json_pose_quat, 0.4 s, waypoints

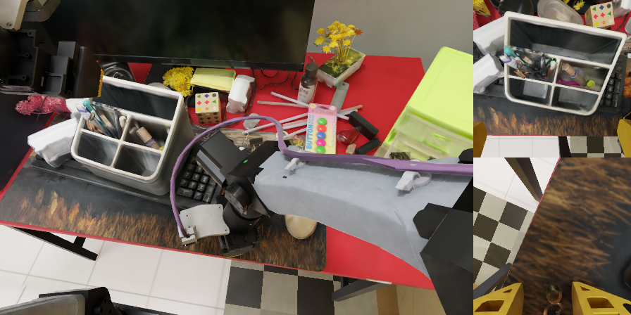R 178 83 13, -18 33 -93, 90 43 -3, 30. L 273 300 296, 45 2 -89, 2 -100 -1, 93. Camera 42 4 542, 51 14 -85, 16 -99 -7
{"right": {"position": [0.178, 0.083, 0.013], "rotation": [0.168, -0.527, -0.828, -0.092], "gripper": 0.030}, "left": {"position": [0.273, 0.300, 0.296], "rotation": [0.006, -0.973, -0.011, -0.231], "gripper": 0.093}}

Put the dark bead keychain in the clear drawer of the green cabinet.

{"right": {"gripper": 0.003}}
